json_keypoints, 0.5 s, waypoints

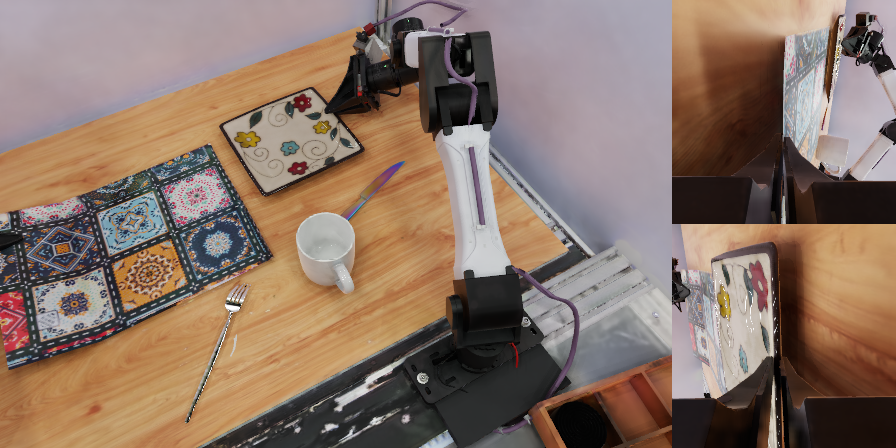R 542 -354 21, 50 77 -40, 2 -47 -88, 7. L 519 262 29, 43 -85 -30, 3 -32 95, 2. Camera -147 -38 721, 51 -23 -83, -46 -89 -4
{"right": {"points": [482.2, -446.8, 69.0, 541.9, -348.1, 33.5, 542.4, -360.8, 9.3]}, "left": {"points": [467.5, 363.6, 65.1, 519.5, 258.2, 38.9, 518.9, 265.2, 18.3]}}

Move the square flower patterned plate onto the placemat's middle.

{"right": {"points": [482.2, -446.8, 69.0, 542.0, -349.8, 30.2, 542.3, -359.1, 12.6]}, "left": {"points": [476.3, 353.2, 71.8, 530.0, 249.2, 43.5, 529.4, 256.0, 24.6]}}
